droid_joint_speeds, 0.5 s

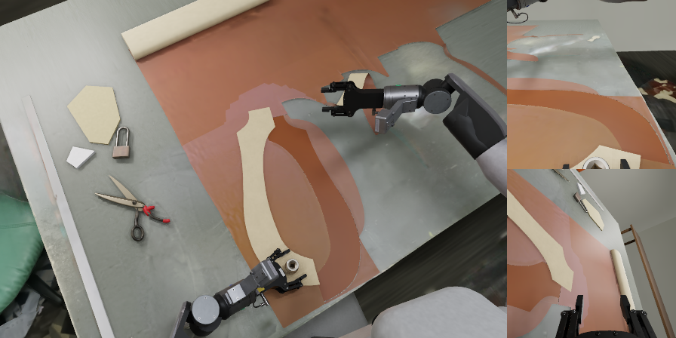R joints 64 51 -63 -65 18 -36 39, 608 -162 173, 48 84 -27, 55 -4 83, 46. L joints 22 61 11 -125 -31 8 -45, 264 64 31, 17 -90 -41, -98 -18 0, 65. Camera 154 210 959, 39 -14 -91, -34 -94 0

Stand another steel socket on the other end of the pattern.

[0.00, 0.00, 0.00, 0.00, 0.00, 0.00, 0.00, 0.34, 0.59, 0.19, -0.79, -0.15, -0.35, -0.06, -0.12, 0.07]
